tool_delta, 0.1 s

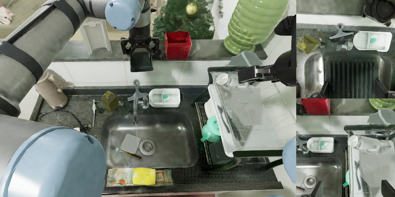R 301 354 299, 1 87 49, 100 -2 2, 88. L -23 487 516, 2 100 1, 100 -2 8, 72. Camera 901, 1 84 55, 100 -1 0

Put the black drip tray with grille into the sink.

L420500506499501500460
